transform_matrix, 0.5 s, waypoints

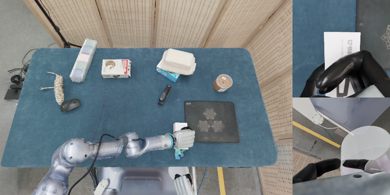R 109 -229 -67, 22 -32 -92, 83 56 0, 1, tips 5 101 102, -10 110 137, -18 87 88, -34 86 78, -50 86 70. L 318 -201 41, 23 0 -97, -1 -100 -1, 53, tips -8 91 121, 4 134 142, 15 84 91, 30 86 78, 46 87 67. Camera 226 -29 851, 34 0 -94, 1 -100 0
right matrix: -0.518 0.827 0.217 0.109 0.763 0.562 -0.319 -0.229 -0.386 0.000 -0.923 -0.067; gripper: 0.001; thumb: 0.005 0.101 0.102; index: -0.010 0.110 0.137; middle: -0.018 0.087 0.088; ring: -0.034 0.086 0.078; little: -0.050 0.086 0.070
left matrix: 0.972 -0.013 0.234 0.318 -0.014 -1.000 0.002 -0.201 0.233 -0.005 -0.972 0.041; gripper: 0.053; thumb: -0.008 0.091 0.121; index: 0.004 0.134 0.142; middle: 0.015 0.084 0.091; ring: 0.030 0.086 0.078; little: 0.046 0.087 0.067

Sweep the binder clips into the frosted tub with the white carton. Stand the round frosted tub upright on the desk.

right matrix: -0.519 0.827 0.216 0.109 0.763 0.562 -0.319 -0.229 -0.386 0.000 -0.923 -0.067; gripper: 0.000; thumb: 0.005 0.101 0.103
left matrix: 0.979 0.002 0.202 0.264 0.001 -1.000 0.006 -0.200 0.202 -0.006 -0.979 0.039; gripper: 0.007; thumb: -0.008 0.091 0.122
